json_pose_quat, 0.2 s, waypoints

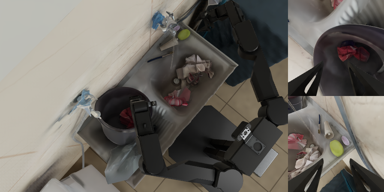R 608 -426 319, 44 58 -69, 79 -61 0, 69. L 558 205 365, 15 -11 -98, -76 63 -18, 63. Camera 414 296 1615, 12 -13 -99, -75 -66 -1
{"right": {"position": [0.608, -0.426, 0.319], "rotation": [0.175, -0.824, -0.406, -0.355], "gripper": 0.069}, "left": {"position": [0.558, 0.205, 0.365], "rotation": [0.043, -0.425, 0.901, -0.079], "gripper": 0.063}}

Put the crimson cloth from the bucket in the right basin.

{"right": {"position": [0.609, -0.427, 0.319], "rotation": [0.179, -0.825, -0.405, -0.350], "gripper": 0.070}, "left": {"position": [0.570, 0.225, 0.348], "rotation": [0.034, -0.464, 0.884, -0.047], "gripper": 0.064}}
